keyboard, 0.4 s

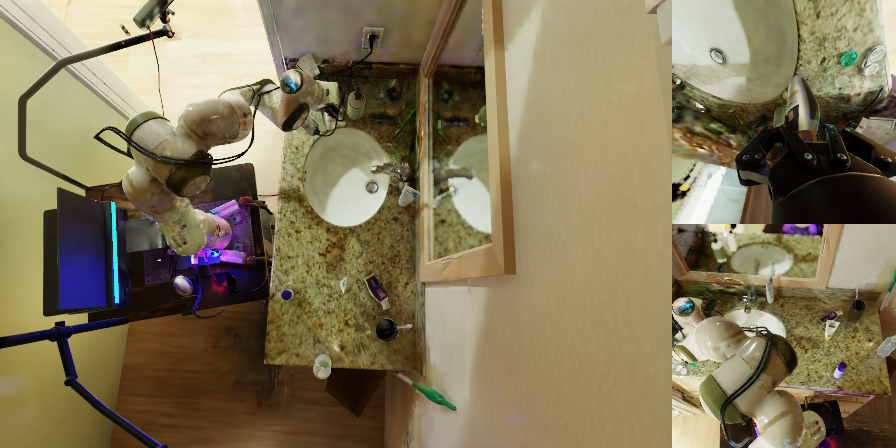R -21 1167 670, 30 91 29, -69 0 72, 49. Camera 1311, 0 98 19, 100 0 0

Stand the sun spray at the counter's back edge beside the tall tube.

> d34 r24 s79 e7 x40
